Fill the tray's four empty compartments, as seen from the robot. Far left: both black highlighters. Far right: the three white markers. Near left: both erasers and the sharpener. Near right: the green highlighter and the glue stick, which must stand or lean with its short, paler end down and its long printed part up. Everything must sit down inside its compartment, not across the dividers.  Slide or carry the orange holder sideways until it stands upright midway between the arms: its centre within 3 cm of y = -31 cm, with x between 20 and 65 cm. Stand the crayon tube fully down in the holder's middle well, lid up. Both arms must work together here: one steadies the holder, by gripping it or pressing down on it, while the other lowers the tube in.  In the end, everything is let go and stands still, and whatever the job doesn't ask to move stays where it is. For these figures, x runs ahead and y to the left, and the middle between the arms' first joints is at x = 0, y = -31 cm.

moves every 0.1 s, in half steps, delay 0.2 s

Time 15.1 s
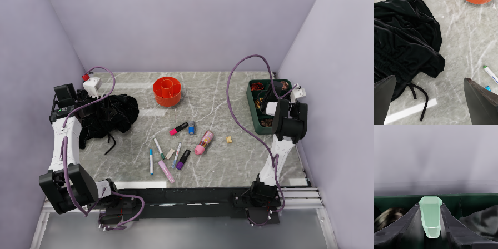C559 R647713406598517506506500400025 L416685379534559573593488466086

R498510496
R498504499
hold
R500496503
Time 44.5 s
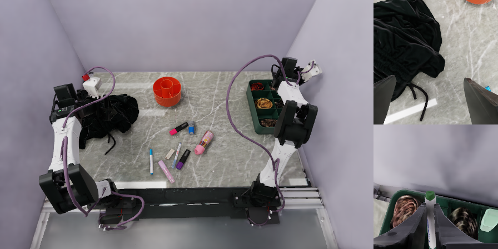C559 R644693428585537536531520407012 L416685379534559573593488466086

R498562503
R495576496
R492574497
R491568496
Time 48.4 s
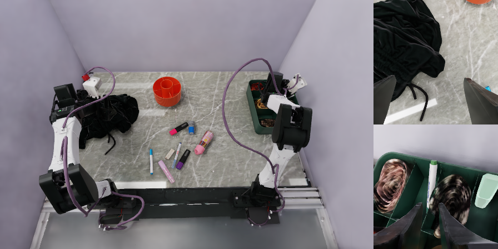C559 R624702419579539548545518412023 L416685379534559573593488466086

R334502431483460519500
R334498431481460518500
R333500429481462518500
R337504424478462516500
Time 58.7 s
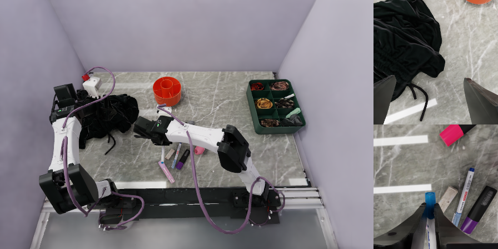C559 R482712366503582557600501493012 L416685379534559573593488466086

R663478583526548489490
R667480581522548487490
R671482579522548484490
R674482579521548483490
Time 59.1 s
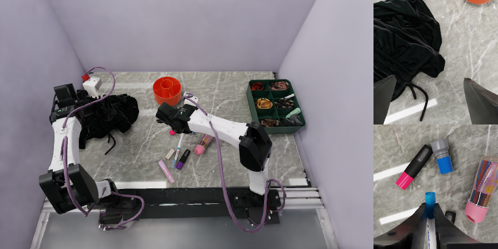C559 R506703378518575564596503471012 L416685379534559573593488466086

R675486577520548480490
R676488573517548478490
R674490572517546475490
R675492570515544474490
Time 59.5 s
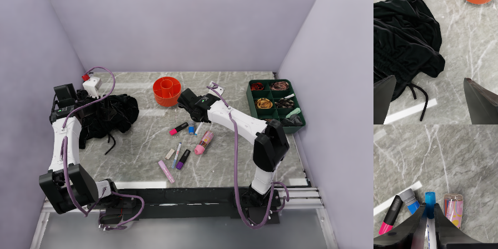C559 R532696391536566565585505448012 L416685379534559573593488466086

R676494569512544471490
R675494567511544473490
R674494569509544472490
R671496572507542470490
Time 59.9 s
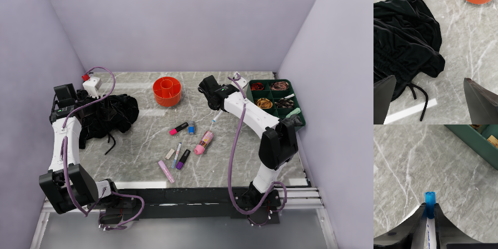C559 R559691402557557559570504429012 L416685379534559573593488466086

R668500577506542469490
R666504583505542471490
R666512583503542470490
R668514583502544471490
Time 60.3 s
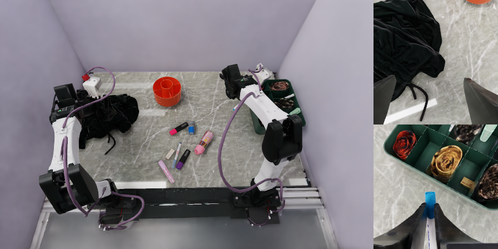C559 R586686411574547548552504415012 L416685379534559573593488466086

R671514579500544470490
R671514579497546470490
R671518572495546471490
R671520569493546472490
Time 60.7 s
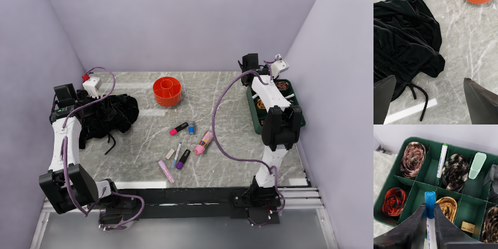C559 R612684423588536532532504405012 L416685379534559573593488466086

R655532557491540476490
R639540548487534480490
R601564529484522485490
R570582520483512492490
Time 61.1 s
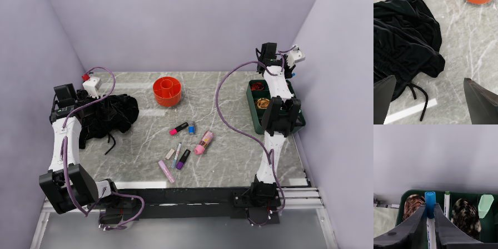C559 R637682434596525513512505401012 L416685379534559573593488466086

R537604508482506497490
R522616507484504498490
R515636504483504499490
R512644501483504499490
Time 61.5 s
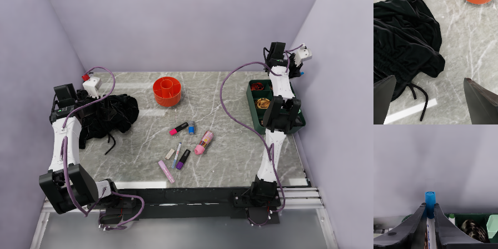C559 R643685436597521509508505400012 L416685379534559573593488466086

R509640502486504499490
R504634501487504500490
R502622501488504499490
R498612499488502499490
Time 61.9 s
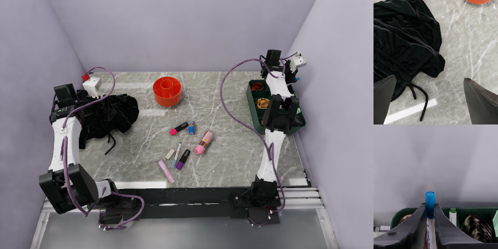C559 R644696437597521508508502400012 L416685379534559573593488466086

R497606498490502500490
R495600496489502502490
R497588498489502502490
R498582496487502500490
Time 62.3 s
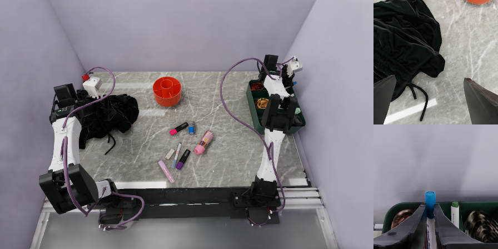C559 R643702437597521508508503400012 L416685379534559573593488466086

R499576494487502500490
R500572493487502500490
R500572493487502500490
R500574493487502500490
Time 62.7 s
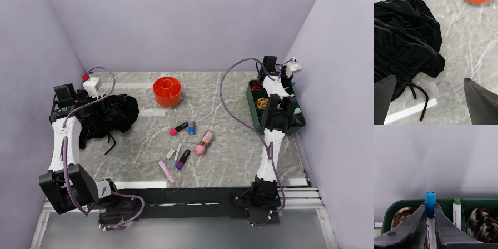C559 R643703437597521508508503400012 L416685379534559573593488466086

R499570492487502500490
R500552493489500502490
R500520497
R500494500
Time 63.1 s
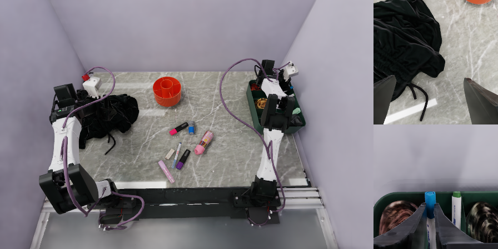C559 R643713436597522506507497400012 L416685379534559573593488466086

R499494502
R499494502
R499494502
R499494502
R499494502
R500494500
R499494502
R499494502
R499496502
R499496502
R499494502
R500496500
R499496502
R500496500
R499496502
R500496500500500500514
R500496500500500500512
R500496500500500500511
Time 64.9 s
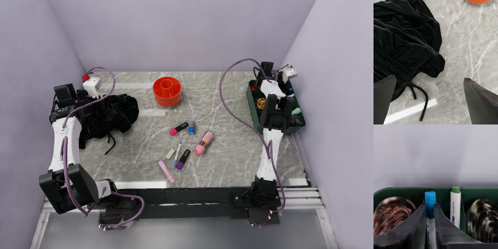C559 R643713436597522506507497400012 L416685379534559573593488466086

R502492501
R502492501
R502492501
R502492501
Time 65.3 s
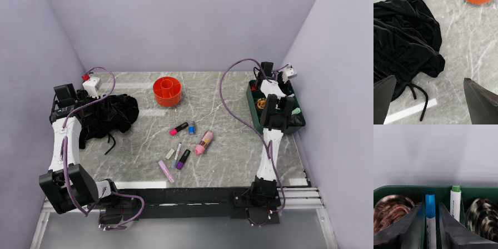C559 R643714436597522506507496400023 L416685379534559573593488466086

R502490501
R502492501
R502492501
R502492501
R502492501
R502492501
R502492501
R502492501
R502492501
R502492501
R502494501
R500496500
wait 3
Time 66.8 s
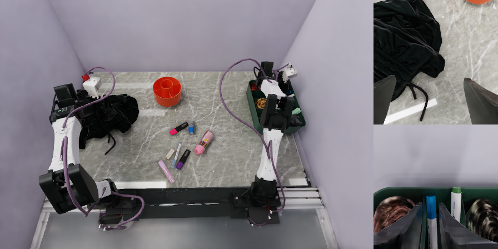C559 R643713436597522506507497400023 L416685379534559573593488466086

R488472493500498503517
R474446485499496504517
R431440462499488512512
R391446442500482520500
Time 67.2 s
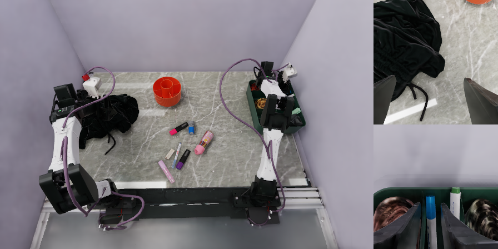C559 R642711436597522506507497400039 L416685379534559573593488466086

R359478421495476526500
R344514414489472532500
R345546407482470534500
R350560404478472536500
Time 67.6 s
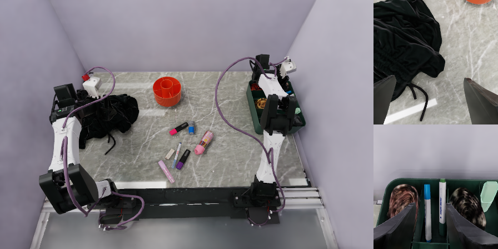C559 R624694428595527517517504402040 L416685379534559573593488466086

R353558399475474536500
R352550398478476536500
R351548392476476535500
R352550388472478534500
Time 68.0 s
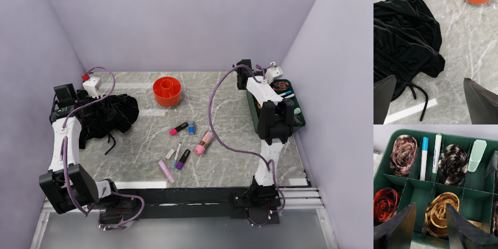C559 R600695418586540531532504405040 L416685379534559573593488466086

R354554384469478531500
R358556382467480530500
R362562378464480528500
R365560377463480525500
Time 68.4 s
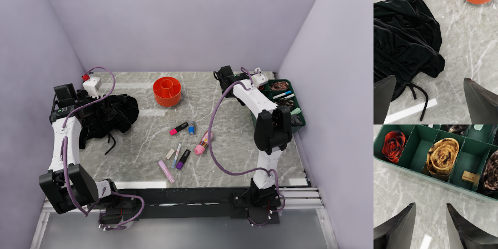C559 R574695407574552543546507412040 L416685379534559573593488466086

R366560378463482525500
R369562378463482522500
R369562378461484521500
R370558381463484519500
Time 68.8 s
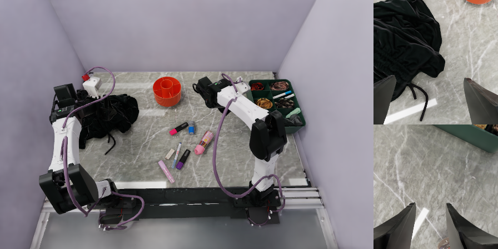C559 R549698394559565549558508419040 L416685379534559573593488466086

R369558385461484518500
R368562392462484517500
R368574392459484511500
R371580392458484509500
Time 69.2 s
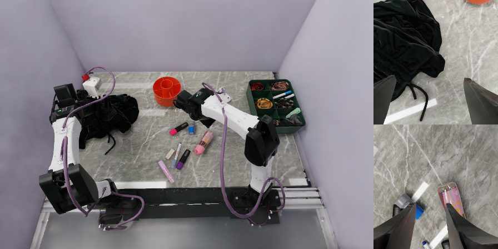C559 R525700379542575551569511428040 L416685379534559573593488466086

R371578392458482506500
R374576392458482506500
R385576397460484503500
R398580403460486500500
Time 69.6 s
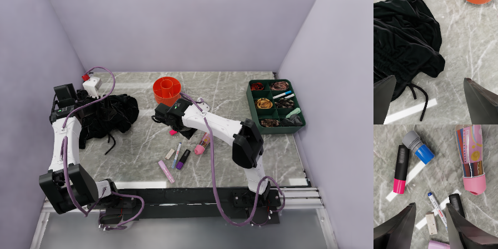C559 R500706367527584548577511437040 L416685379534559573593488466086

R429588418464488495500
R452594434466492492500
R483596452470494490500
R494592468474496491500
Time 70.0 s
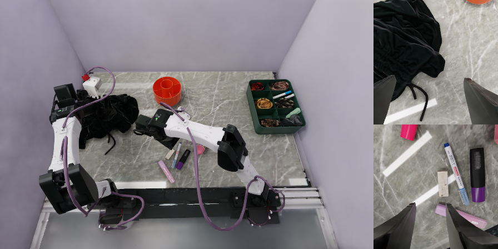C559 R483712356518589541582510444040 L416685379534559573593488466086

R504576475479496491500
R514572475480498487500
R521566476481498483500
R523560477481498483500
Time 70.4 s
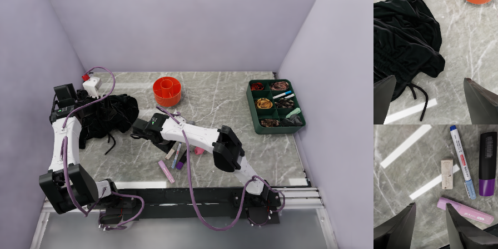C559 R480716355514591539583511445040 L416685379534559573593488466086

R525560477482500481500
R525560477482500481500
R526556479483500482500
R525542484486500485500
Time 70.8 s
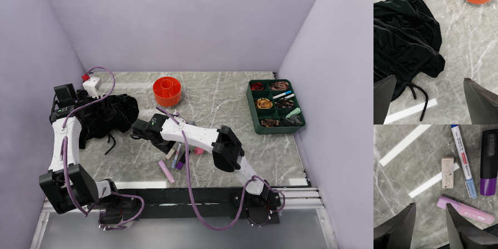C559 R479718354514592537583509445040 L416685379534559573593488466086

R517518491492500491500
R510498497
R506492502
R505492504
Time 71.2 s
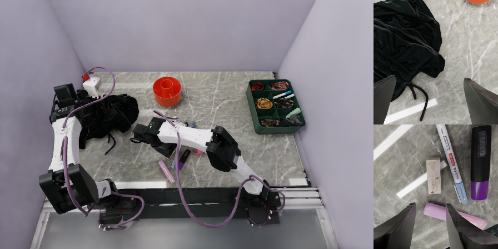C559 R482725351520593531584500445040 L416685379534559573593488466086

R502492504
R499492504
R499494504
R498494503
